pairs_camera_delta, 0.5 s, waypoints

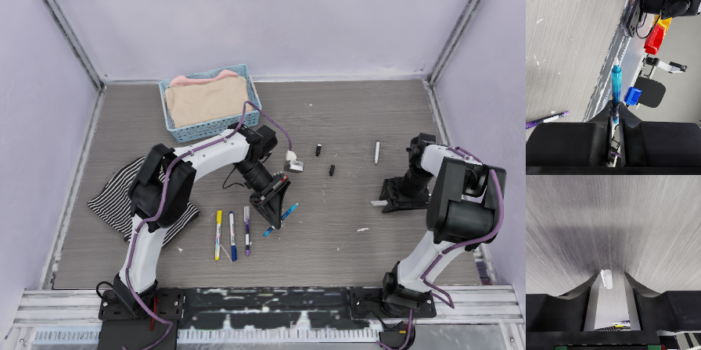R 348 83 1020, 1 52 86, 2 86 -52, 37. L 36 116 890, 62 77 13, 35 -12 -93, 8. Camera 949, -2 -49 -87

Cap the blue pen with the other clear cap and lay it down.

R: position x=-3 y=+1 z=+14 rotation rx=+1.3 ry=-0.4 rz=-0.4 grip=-37 | L: position x=-1 y=+0 z=+1 rotation rx=+0.3 ry=-0.2 rz=+0.1 grip=-8
